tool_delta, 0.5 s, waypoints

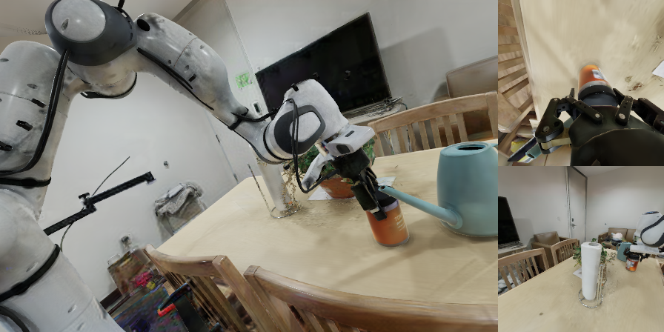R 192 344 546, 22 97 -12, 44 1 90, 84. Camera 429, -10 22 97, 92 39 0

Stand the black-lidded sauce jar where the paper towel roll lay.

R497503503499499499500
